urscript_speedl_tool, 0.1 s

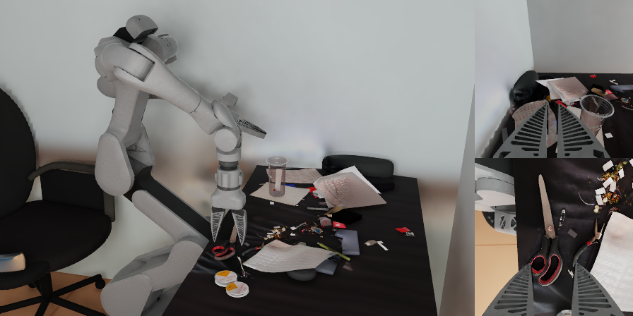R -26 809 1485, -1 100 0, 97 0 -25, 76. L 100 652 2065, 90 40 -20, -21 0 -98, 17. Camera 860, 0 34 94, 100 0 0

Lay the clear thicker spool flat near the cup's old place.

speedl(in_tool([-0.124, 0.037, -0.011, 0.02, -0.01, -0.21]), a=5) # right
rq_move(89) # right
speedl(in_tool([0.000, 0.000, 0.000, 0.00, 0.00, 0.00]), a=5) # left
rq_move(216) # left
